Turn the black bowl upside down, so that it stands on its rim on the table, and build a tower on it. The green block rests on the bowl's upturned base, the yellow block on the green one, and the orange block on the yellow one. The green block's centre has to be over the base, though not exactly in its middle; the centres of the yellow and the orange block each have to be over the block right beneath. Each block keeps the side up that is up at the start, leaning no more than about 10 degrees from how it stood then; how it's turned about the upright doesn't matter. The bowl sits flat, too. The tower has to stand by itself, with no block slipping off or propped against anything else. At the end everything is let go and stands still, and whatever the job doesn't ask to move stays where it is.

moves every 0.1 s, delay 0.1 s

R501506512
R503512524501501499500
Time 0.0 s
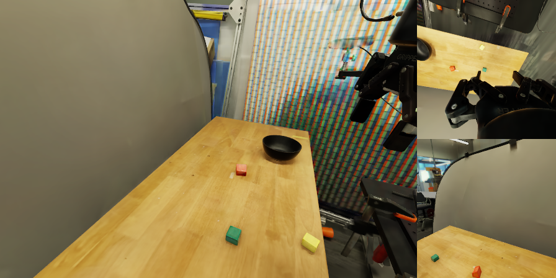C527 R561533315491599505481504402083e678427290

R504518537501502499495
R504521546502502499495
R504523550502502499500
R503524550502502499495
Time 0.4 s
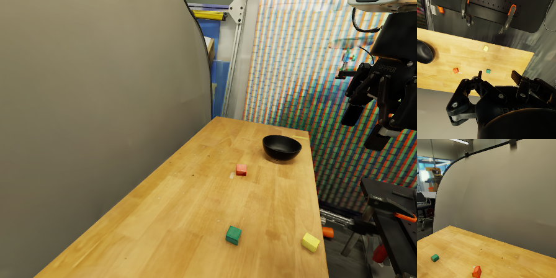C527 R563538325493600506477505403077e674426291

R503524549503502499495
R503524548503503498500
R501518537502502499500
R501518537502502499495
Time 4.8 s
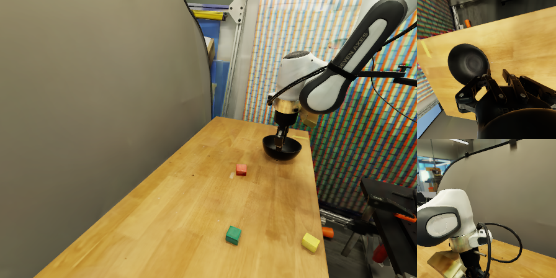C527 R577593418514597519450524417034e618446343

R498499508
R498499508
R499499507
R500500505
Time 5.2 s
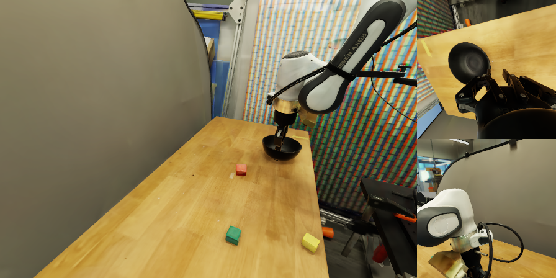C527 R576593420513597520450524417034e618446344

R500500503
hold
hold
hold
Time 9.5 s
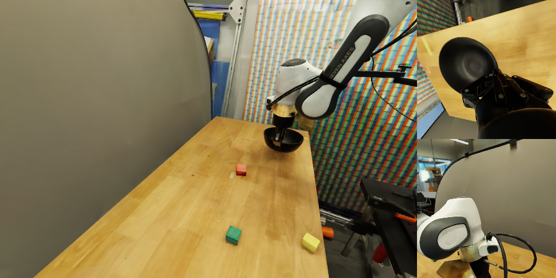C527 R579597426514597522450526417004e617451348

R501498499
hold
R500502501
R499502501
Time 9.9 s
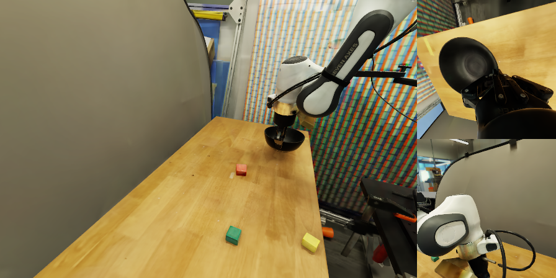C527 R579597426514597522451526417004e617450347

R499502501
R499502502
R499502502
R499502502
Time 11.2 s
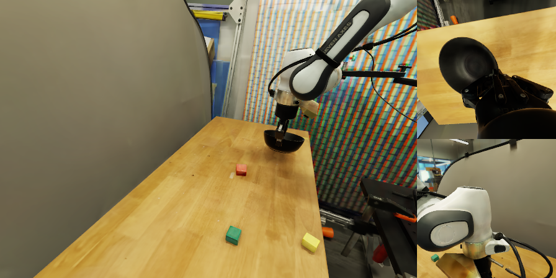C527 R576590421500600497448498415003e628447351

R486469469478499513496
R485472466478500513496
R484475464478500514496
R484477463478500514496
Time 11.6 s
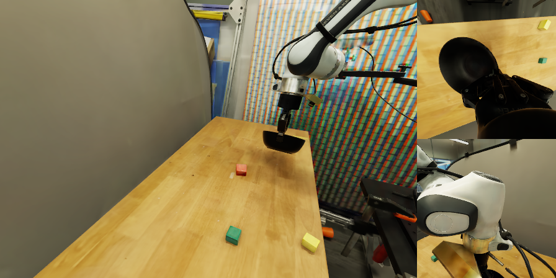C527 R571582410486595474451470418003e636445352

R484478462478500513496
R483479461478500513496
R482481461479501513496
R487487474485501509496
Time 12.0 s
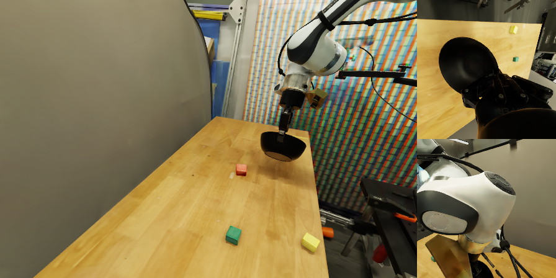C527 R565576396473584453458445428003e639444353

R487490474485501509496
R486491471483501509496
R489493477486501508496
R488493474484501508496
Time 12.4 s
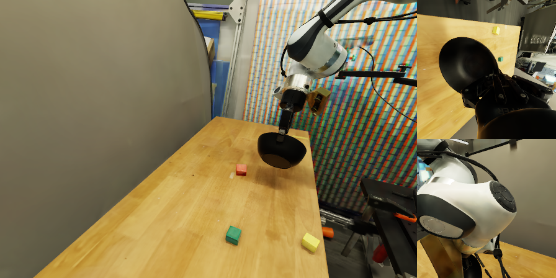C527 R561572386465572440464431437003e641445355

R486492471482501510496
R489494478485501508496
R488494476484501509496
R487493472481501509496
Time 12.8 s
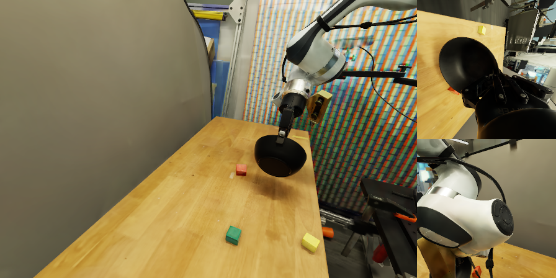C527 R557570377459559430471419449003e642448358

R484490468478501511496
R483491466477501512496
R484494468476501513496
R485497471475501513496
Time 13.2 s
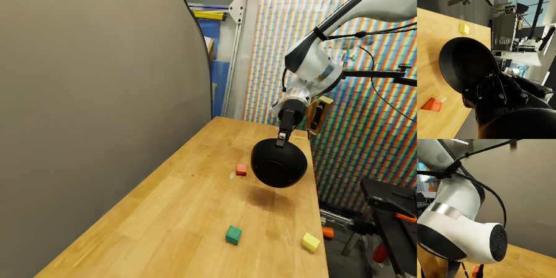C527 R552566365454538420482407467003e644454363

R487503475475501513496
R487508478475501513496
R488516482474501513496
R489521485474501513496
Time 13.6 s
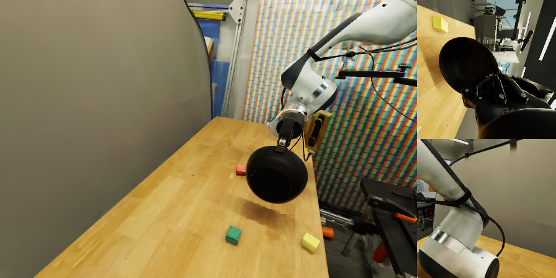C527 R548567356450512414495401489003e644466371

R491526491476501512496
R494529496478501511496
R497529502483501508496
R499528505488500505496
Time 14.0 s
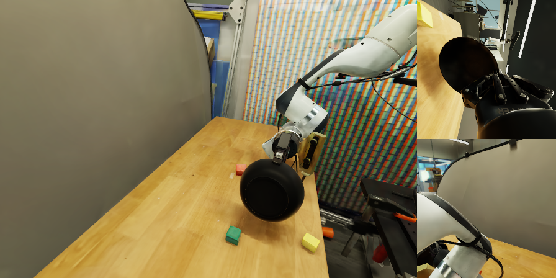C527 R545573351449488415508401510003e645483378

R505525511493499502496
R510521516496498500496
R515519519499497499496
R518519519500496497496
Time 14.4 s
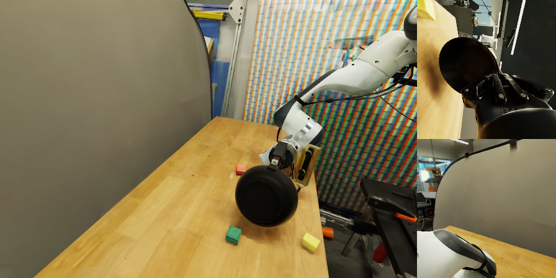C527 R545577355447480417512402515003e645493381

R521522518505495494514
R522525518508495491500
R522531518512495488515
R522532518515495486506
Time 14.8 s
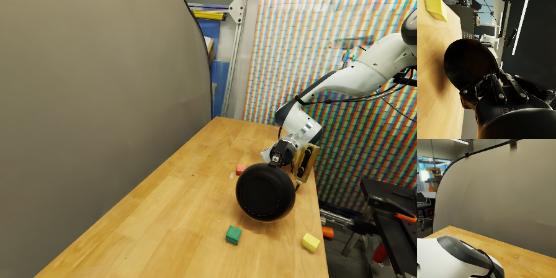C527 R548581362447485417511401511018e646494381

R521534517519496483516
R521535516521496481515
R520536512523496480529
R519536507523495479521
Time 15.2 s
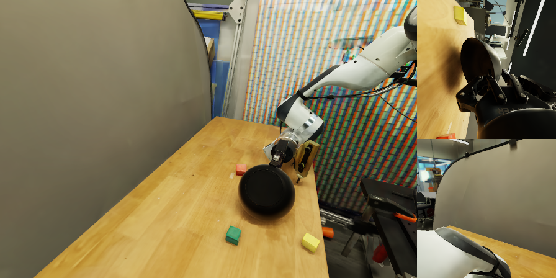C527 R551589369445504416502400494034e645490380

R517536501523496479534
R516539498524496478528
R515537493522496480535
R516534491520496481526
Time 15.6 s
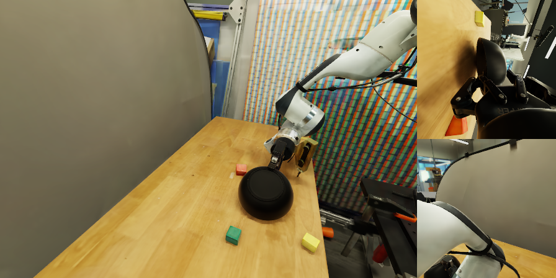C527 R551597371447527419488404475065e641482378

R517530493517497484517
R519528497513497486509
R523521505509497489500
R525515511507498491500
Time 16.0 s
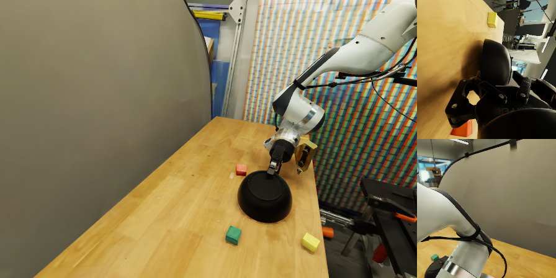C527 R552603369451541423481409464082e638477375

R526512517505498492500
R526510520504498493500
R522508516504498494500
R521506515502498495500
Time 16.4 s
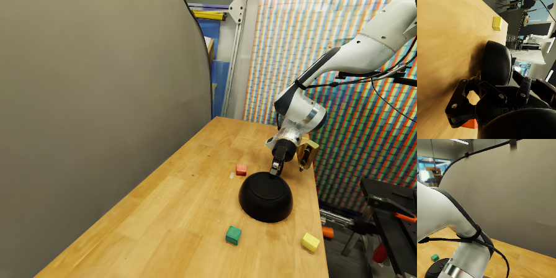C527 R555605374451544425478410461082e638477375

R520505514501497495500
R521504513501497495500
R519504510501497495500
R518505509500497495500
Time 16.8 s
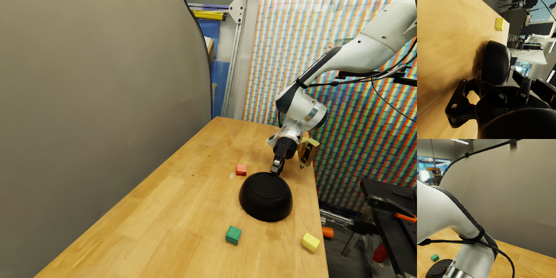C527 R557605377451545425478411460082e638477375

R518505508500497495500
R518505509500497495500
R518506509500497495500
R517506509500498495500
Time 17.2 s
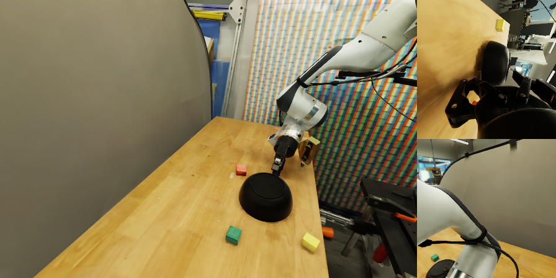C527 R559604379452545425479411460082e639477376

R516507506500498495500
R515507504500498495500
R514508502499497495500
R513508501499497495500
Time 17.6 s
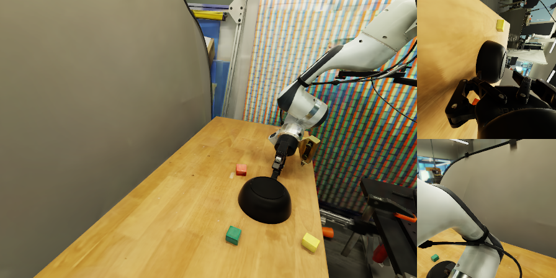C527 R559604381451545425479411460082e639477376

R513508501500497495500
R513509501500497495500
R510508501499498495500
R506505501499499496500
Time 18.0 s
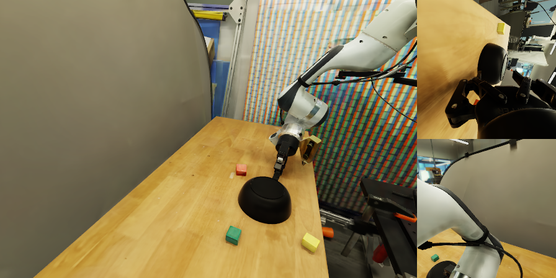C527 R562605381454547424477412459082e640477376

R502503501
hold
hold
hold
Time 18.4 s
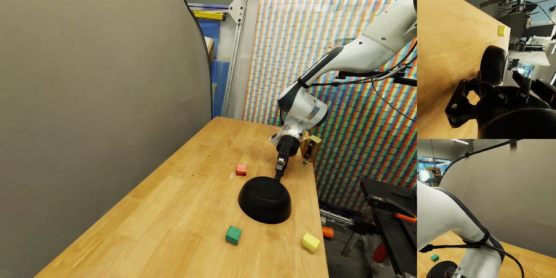C527 R563606381456547424475412460082e639478376

hold
hold
hold
hold
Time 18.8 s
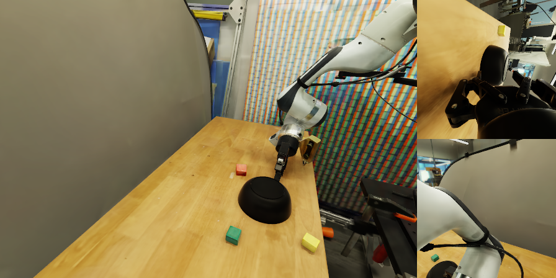C527 R563606381456547424475412460082e639476375

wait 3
R499487499501500500500
R498474498502500500500
R490458488508500496500
R482445477514500493500
R475450466519500490495
R472460459522500488495
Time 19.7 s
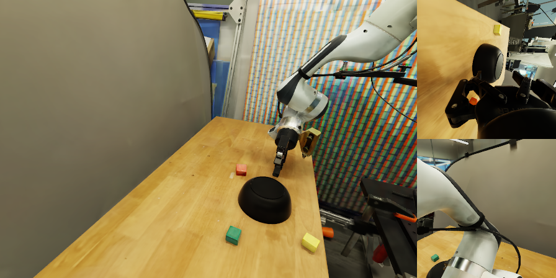C527 R558595379459554427474416453082e637467370

R478473459521501489500
R481485459521502489500
R482493461522502489500
R489497470518503491500
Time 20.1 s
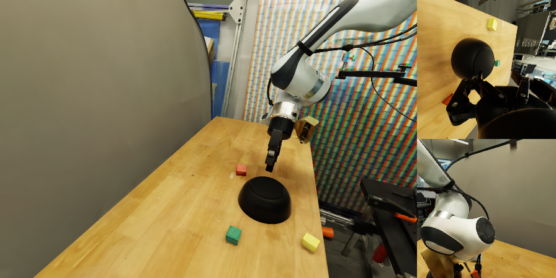C527 R548589368468572438467430437077e630453357

R486499470520503491495
R484501470522502490495
R489501477518502492500
R488503473520501491500
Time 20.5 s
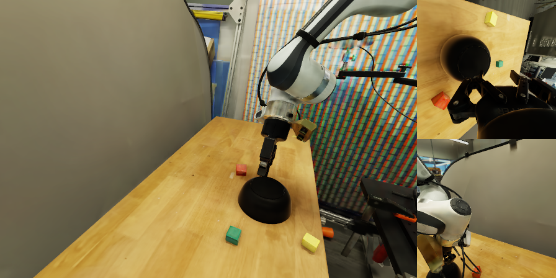C527 R540590359475584451461445426072e623447347

R487505474522501490500
R493506482519501491500
R489507478519500491494
R486509478520500491494
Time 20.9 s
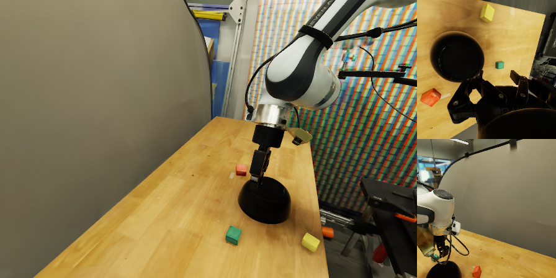C527 R534592350484592465457462418071e615445338

R488509483519501492495
R484513479519501493500
R482515478518500494500
R481517480517500495500
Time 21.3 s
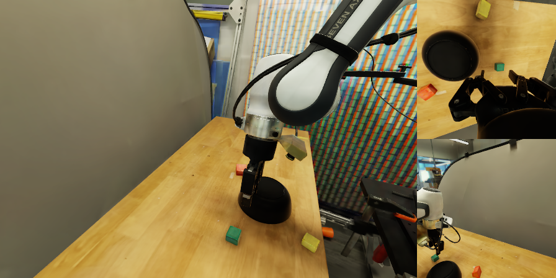C527 R530595343494598482455482412066e608445328

R483516485513500497500
R485520490510501498500
R488522496507501499500
R490522500506501500500
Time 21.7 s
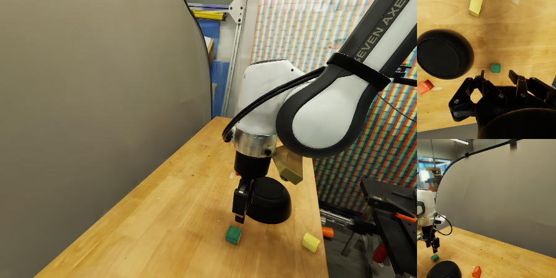C527 R526599337499600493455494411066e601447319

R490521500505501500500
R491519500504500500500
R492516498504500501500
R492515498503500501500
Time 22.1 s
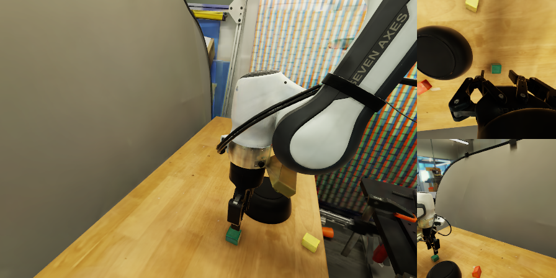C527 R524603336501600497455498411066e597451317

R493514498503500501500
R493514498503500501500
R495512499503500501500
R496510499
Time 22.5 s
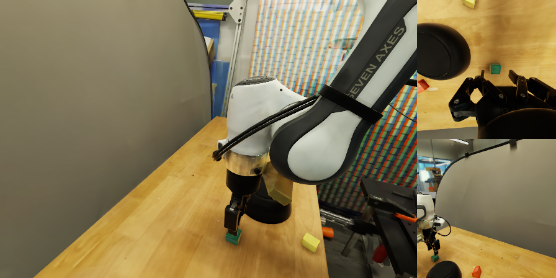C527 R523605335502600499455500411066e595452316

R497507500
R498506501
R498505501
R499505501
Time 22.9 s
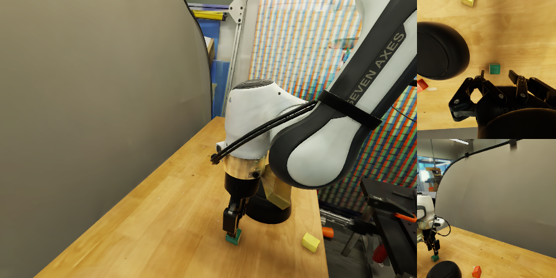C527 R522606335502600499455501411066e594453315

R499505501
R500504500
R501502500
hold
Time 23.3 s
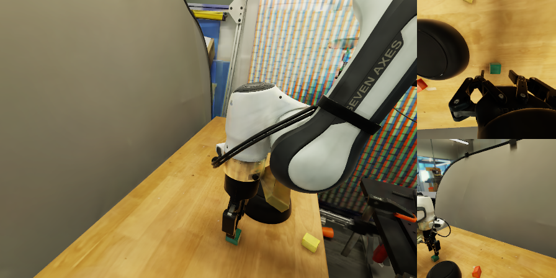C527 R522607335501600500455501411066e594454315

hold
R501498499
R501498499
R501498499
R501498499
R501498499
R501498499
R501498499
R500509500
R499519500
R498526500
R498531500
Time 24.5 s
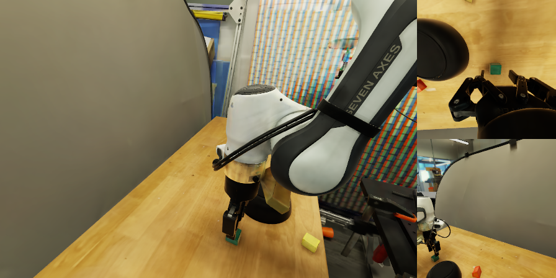C527 R522609335501600500455501411066e593455315

R496526500
R494519501
R492512501
R491508501
